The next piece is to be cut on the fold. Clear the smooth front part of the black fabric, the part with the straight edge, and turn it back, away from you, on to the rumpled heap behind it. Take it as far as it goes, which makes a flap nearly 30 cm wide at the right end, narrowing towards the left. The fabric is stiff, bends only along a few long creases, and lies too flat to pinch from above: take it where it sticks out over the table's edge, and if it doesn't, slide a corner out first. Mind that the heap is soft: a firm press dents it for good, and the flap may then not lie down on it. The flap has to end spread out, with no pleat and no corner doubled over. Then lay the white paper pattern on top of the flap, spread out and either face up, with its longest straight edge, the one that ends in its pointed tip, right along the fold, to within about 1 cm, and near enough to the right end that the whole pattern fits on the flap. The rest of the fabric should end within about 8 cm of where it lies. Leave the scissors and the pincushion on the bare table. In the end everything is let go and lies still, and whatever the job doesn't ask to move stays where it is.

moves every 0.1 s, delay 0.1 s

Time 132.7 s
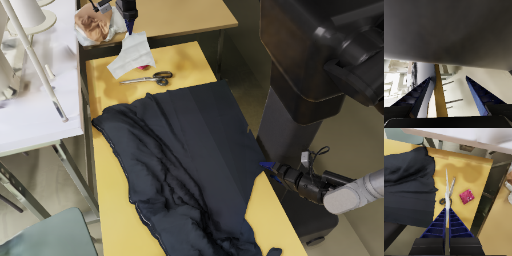C550 R437665506487599493454500589009e504573509 L567737398444546569557582492088e632643347

L491488508505504501483
L484488511505505501476
L484489510505505501484
L484488510505505502476
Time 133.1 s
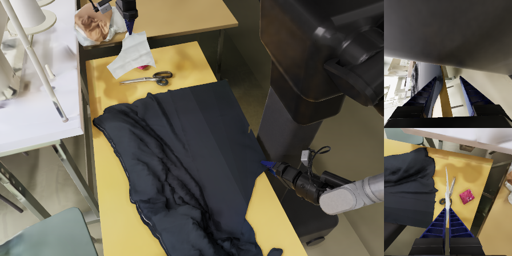C550 R437665506487599493454500589009e504573509 L565734400449543574558581494057e631643343

L485489510505505501484
L486486509504504501476
L488484508503503502484
L492482505502502502480
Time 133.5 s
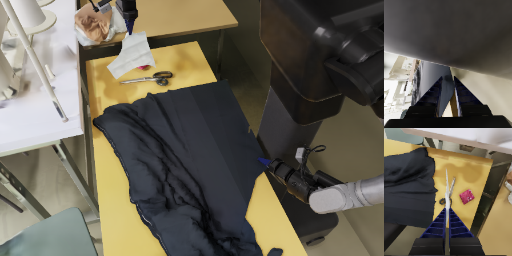C550 R437665506487599493454500589009e504573509 L561730404453538580558581495027e627644339

L493481503501501501487
L493480501502500501489
L492480501503500502493
L492479499507499503493
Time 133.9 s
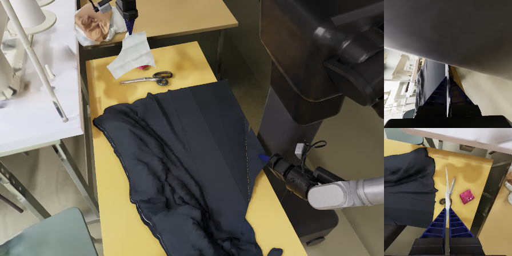C550 R437665506487599493454500589009e504573509 L559723404454537581558581496006e628641336

L493477497512498504500
L495486497508498503500
L497497499
L497499500
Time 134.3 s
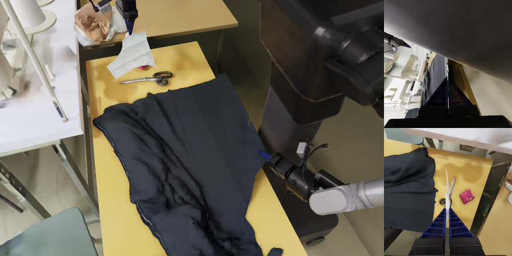C550 R437665506487599493454500589009e504573509 L558717404452526583555583506004e628641336

L497498500
L497498500
L497498500
L497498500
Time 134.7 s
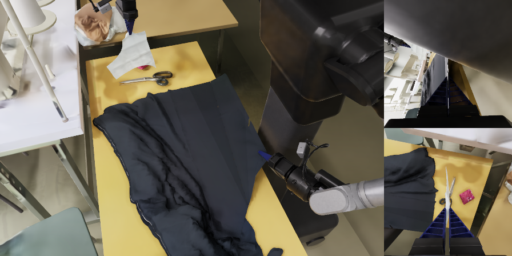C550 R437665506487599493454500589009e504573509 L558717404451526583555583506004e628642336

L497498500
L498499500
hold
hold
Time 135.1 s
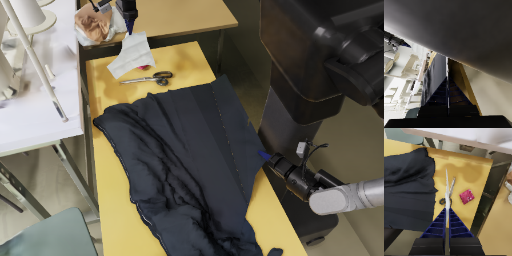C550 R437665506487599493454500589009e504573509 L557717404451526583555583507004e628642336

hold
L494488497507498499497
L489476494514495499497
L487474491515493497497
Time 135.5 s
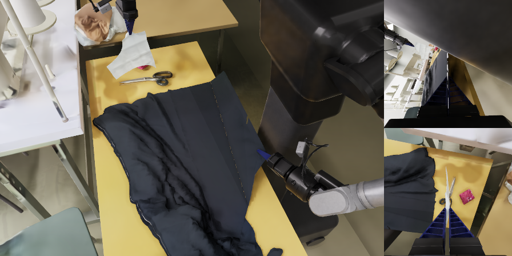C550 R437665506487599493454500589009e504573509 L555713403449520584555582514004e628642336

L485474490515492495497
L483476488515492493497
L482478488514492492497
L479482487513491491497
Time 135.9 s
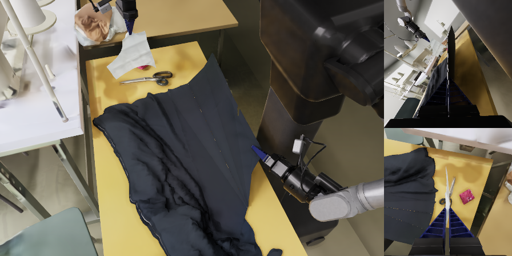C550 R437665506487599493454500589009e504573509 L547700398439504579558570541004e628641336

L477484486512490490497
L476489486510491487497
L476492486509492486497
L476495486508492485497
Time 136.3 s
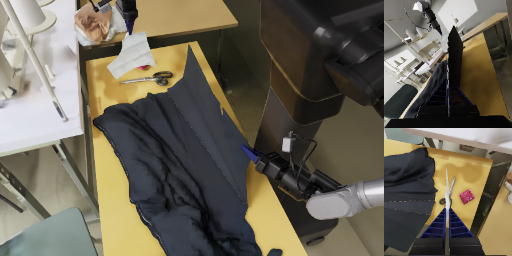C550 R437665506487599493454500589009e504573509 L535694393429502571562551560004e628640334

L476498486508493484497
L475501487508494483497
L475503488507495483497
L477506489506496483497
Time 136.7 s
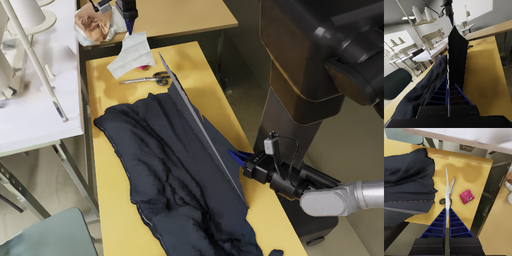C550 R437665506487599493454500589009e504573509 L525693388424510565564531570004e626638329

L477508489506496483497
L478509490507497483497
L480510491507498483497
L482512491507499483497
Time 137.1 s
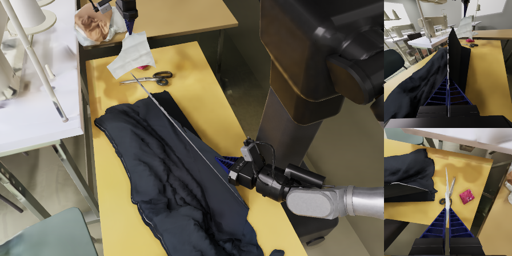C550 R437665506487599493454500589009e504573509 L515696382425523562564506576004e616637319

L483512492508500483497
L483513492508501484497
L483513491507501484497
L484515491507501484497
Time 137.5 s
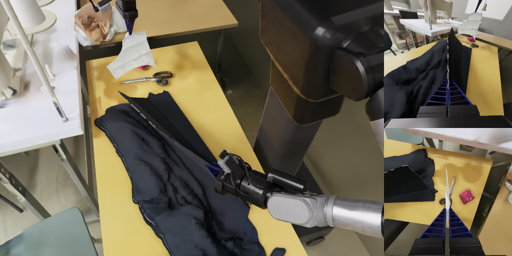C550 R437665506487599493454500589009e504573509 L507701379431533564562480576004e601633310

L484516491508501484497
L485518491508500484497
L486519490507500484497
L491513491503501491519
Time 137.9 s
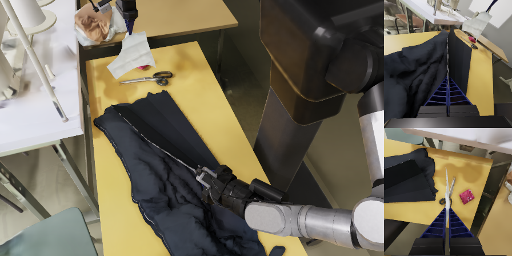C550 R437665506487599493454500589009e504573509 L500708375441541569552454572004e584630305

L495506492500501498519
L497504490500500499516
L495505487
L499498483
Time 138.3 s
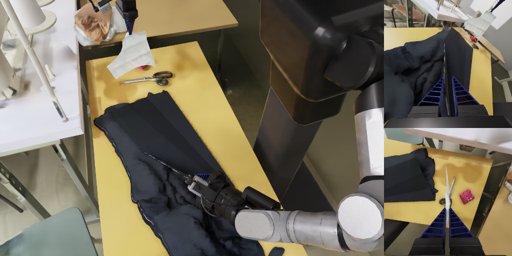C550 R437665506487599493454500589009e504573509 L498710372442542570552452571023e579628305

L506492480
L514484478498502501500
L519478480497504502500
L519474488493508504517
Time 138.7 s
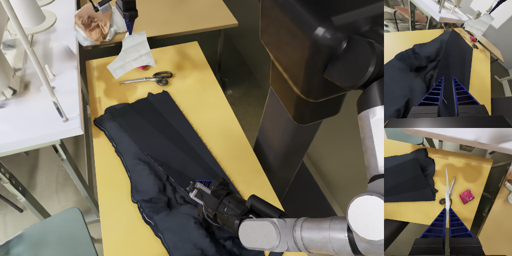C550 R437665506487599493454500589009e504573509 L500705364443542570554454571024e580622302

L518473495490512507517
L515473501490514508522
L514475501490514507514
L513475501490514507520
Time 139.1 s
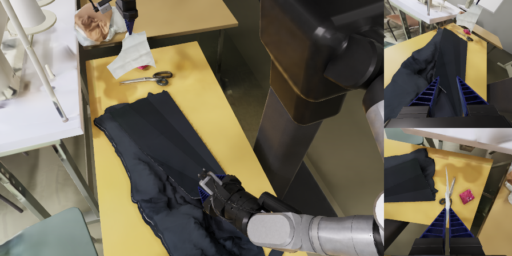C550 R437665506487599493454500589009e504573509 L507692362452547574571472565052e584608297

L513475501490513508513
L514475501490513508519
L514476501489514508514
L513476500489513507520
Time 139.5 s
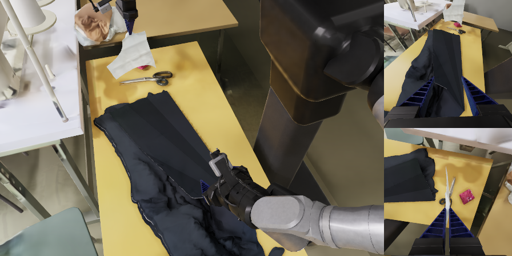C550 R437665506487599493454500589009e504573509 L512683362459552575583488554073e584598295

L513476501490513507513
L508486501494508504507
L503496500
L502501499
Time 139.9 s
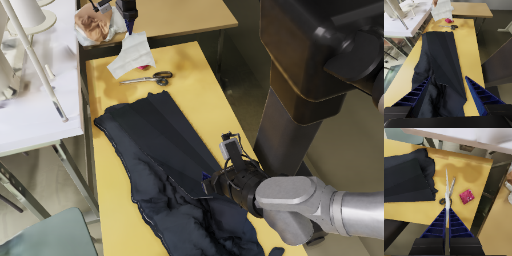C550 R437665506487599493454500589009e504573509 L515676362465557574591500542090e586589295

L502501499
L502501499
L502501499
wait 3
R502501495
R503501490
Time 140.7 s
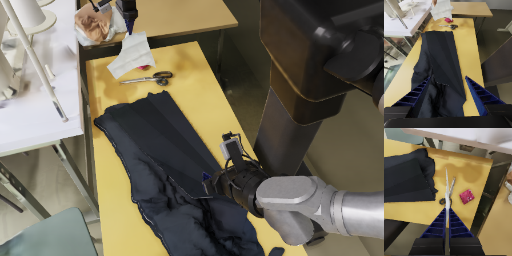C550 R437665506487599493454500589009e504573509 L515676362466558574591500542090e586588295

R506502482
R508502477
R512504471500498500493
R514505468
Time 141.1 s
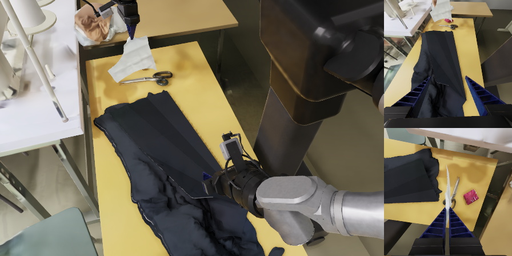C550 R439666498487599493454500589009e505571510 L515676362466558574591500542090e586588295

R511504476
R513506478499499502493
R517509475498499503493
R520509473498498502493
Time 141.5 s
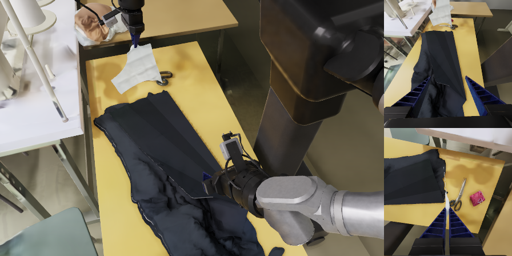C550 R446669486485599492453500588009e507568510 L515676362466558574591500542090e586588295

R519509474498499502493
R521511473498499503493
R520511476
R521512475499499501493
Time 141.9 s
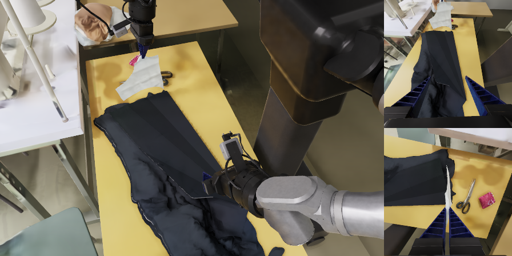C550 R452672477482598490452500588009e508567512 L515676362466558574591500542090e586588295

R520513474499500502493
R520512475498499502493
R520514476
R520516475499499501493
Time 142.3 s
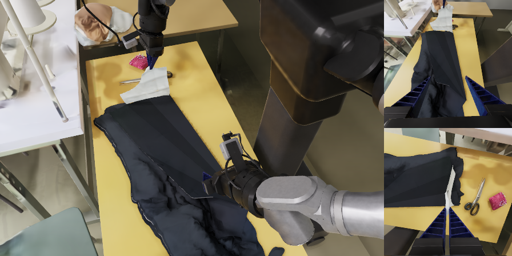C550 R459677467478597489453500588009e507566510 L515676362466558574591500542090e586588295

R519516477499499501493
R520518479499499501493
R520520478499499502493
R520519479
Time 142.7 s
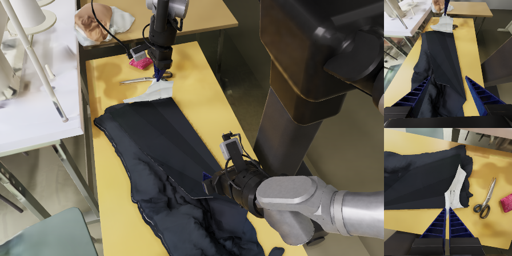C550 R466684457475596487453499588009e503567504 L515676362466558574591500542090e586588295

R520521480499499501493e487508482
R518523478498500502493
R519522482499499501493
R517522482499499502493
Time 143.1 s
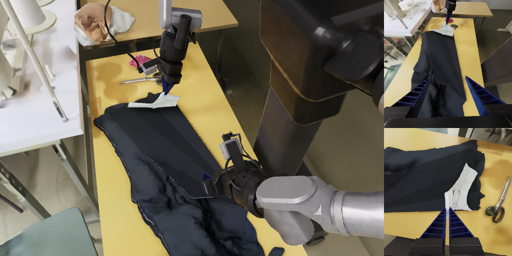C550 R473693449472595485452500588009e497572497 L515676362466558574591500542090e586588295

R517525481498500502493
R518524482498500502493
R516524483498500502493
R516526481498499503493
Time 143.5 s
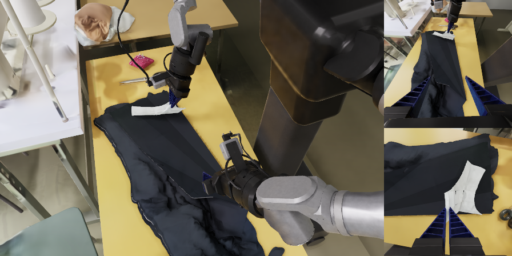C550 R479702441468593483452500588009e493583493 L515676362466558574591500542090e586588295

R514524483498500503493
R512521485499500502493
R508518487499500502493
R507515489e501526497
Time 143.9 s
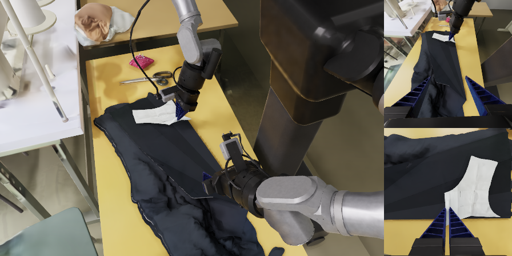C550 R484711434464591480452500588009e491595488 L515676362466558574591500542090e586588295

R506513492499501501493e503523500
R504508494
R503506495
R502505495500500501493
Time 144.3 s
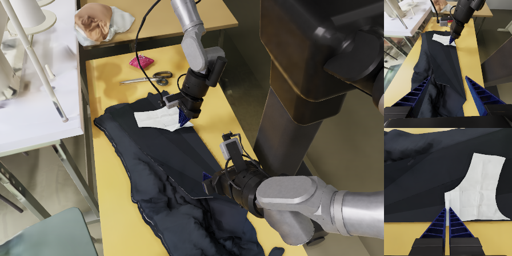C550 R486715431463591479452501588009e491602486 L515676362466558574591500542090e586588295

R502505495e503514502
R503505496e504514505
R502504497499501501493
R502504496
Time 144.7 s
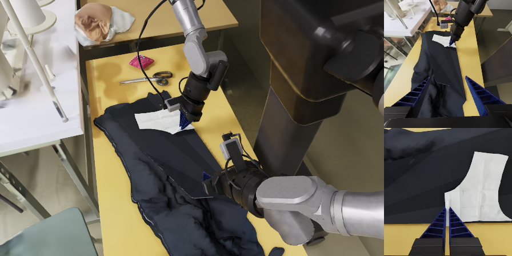C550 R487717429462590479452500588009e492607486 L515676362466558574591500542090e586588295

R503505496
R501503497
hold
Re502505505
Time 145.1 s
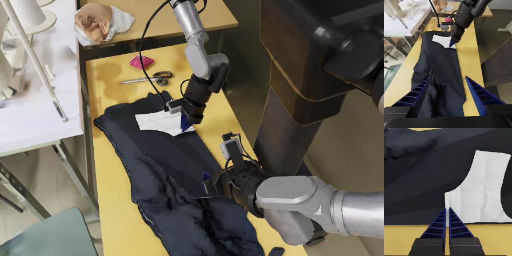C550 R488719428462590479452500588009e492609486 L515676362466558574591500542090e586588295

Re502505505
hold
hold
hold
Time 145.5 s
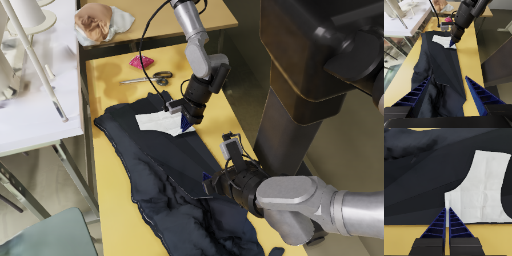C550 R488719427462590479452501588009e493610486 L515676362466558574591500542090e586588295

hold
hold
hold
hold
R501500501500501500493
